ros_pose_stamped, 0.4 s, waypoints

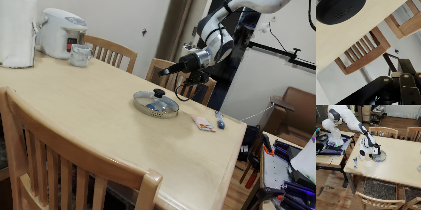R 596 -55 163, 43 81 -39, -64 58 50, 0. Camera 295 729 363, 31 -88 -37, -87 -42 27
pose: {position: {x: 0.5955, y: -0.0546, z: 0.1633}, orientation: {x: -0.211, y: 0.807, z: 0.405, w: 0.374}}
gripper: {position: 0.0003}

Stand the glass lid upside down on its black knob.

pose: {position: {x: 0.5907, y: -0.0733, z: 0.1521}, orientation: {x: -0.266, y: 0.797, z: 0.369, w: 0.398}}
gripper: {position: 0.0532}
